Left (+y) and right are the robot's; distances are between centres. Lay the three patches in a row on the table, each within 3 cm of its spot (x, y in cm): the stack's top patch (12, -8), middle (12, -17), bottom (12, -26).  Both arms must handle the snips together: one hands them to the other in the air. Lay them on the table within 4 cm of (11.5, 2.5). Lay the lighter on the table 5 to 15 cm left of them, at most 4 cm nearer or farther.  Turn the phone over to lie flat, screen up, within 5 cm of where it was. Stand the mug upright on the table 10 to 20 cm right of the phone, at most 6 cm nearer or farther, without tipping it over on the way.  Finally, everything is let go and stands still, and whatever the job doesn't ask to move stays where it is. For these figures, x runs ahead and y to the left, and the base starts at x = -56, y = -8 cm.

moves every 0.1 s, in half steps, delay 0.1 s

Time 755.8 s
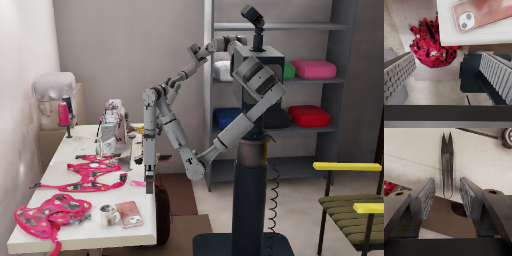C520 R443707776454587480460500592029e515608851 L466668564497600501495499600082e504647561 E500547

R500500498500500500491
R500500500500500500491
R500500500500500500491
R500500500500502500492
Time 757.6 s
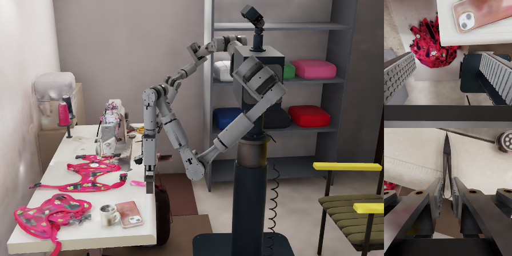C520 R443703776454587480461500592012e514605852 L466668564497600501495499600082e504647561 E500547

R498488500
hold
hold
hold
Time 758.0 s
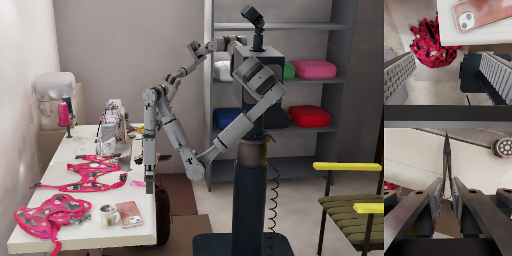C520 R442702776454587480461500592012e513604852 L466668564497600501495499600082e504647561 E500547

R498500496502498500500e498506496
R495500482504492500500e492518490
R489500460504486498500e485534477
R486500441504478498500e477546467
R485498421504472498500e472554457
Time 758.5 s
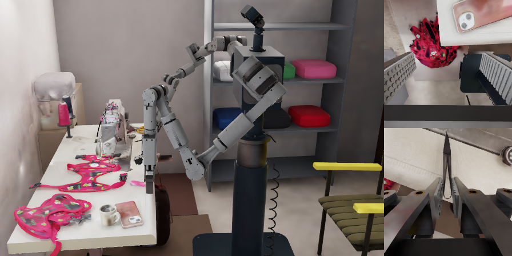C520 R441702771457588480452497588012e511609849 L466668565497600501495499600082e504647561 E500547

R491494406506466496500e464560445
R496486392504460496500e460560437
R502480388502458496500e460554433
R508478386500458498500e460548431
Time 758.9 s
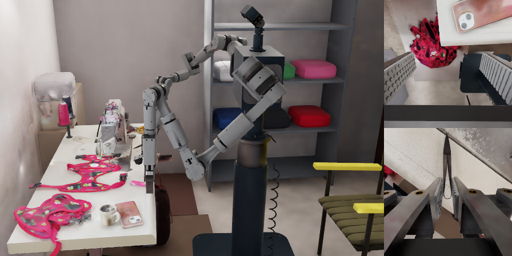C520 R441700748468591473427494568012e503622835 L465668565497600501495499600082e504647561 E500547

R514474392498460498500e464540433
R517474409498464498500e470530439
R513478428498472498500e476520453
R509486458498484498500e485512471
